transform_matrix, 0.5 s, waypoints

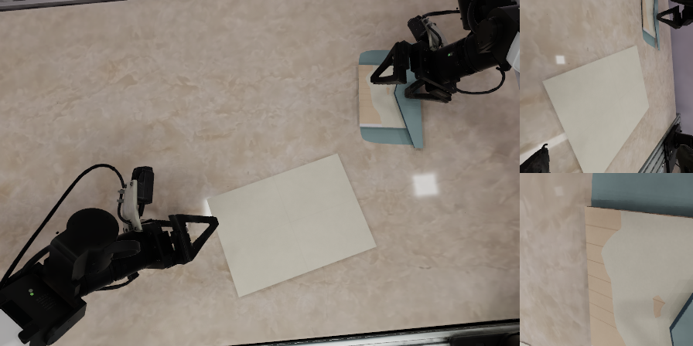R 479 -269 54, 9 59 -80, -9 -80 -60, 94. L 245 103 106, 35 -74 -57, -10 -63 77, 93. Camera 156 -6 752, 25 0 -97, -9 -100 -2
right matrix: 0.992 -0.089 0.094 0.479 -0.128 -0.797 0.590 -0.269 0.023 -0.597 -0.802 0.054; gripper: 0.094
left matrix: 0.933 -0.095 0.347 0.245 0.212 -0.633 -0.745 0.103 0.291 0.768 -0.570 0.106; gripper: 0.093

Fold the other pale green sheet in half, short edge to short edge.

right matrix: 0.998 -0.042 0.056 0.439 -0.065 -0.860 0.507 -0.236 0.027 -0.509 -0.860 0.077; gripper: 0.095
left matrix: 0.978 -0.146 0.146 0.259 0.023 -0.629 -0.777 0.095 0.205 0.763 -0.612 0.091; gripper: 0.067
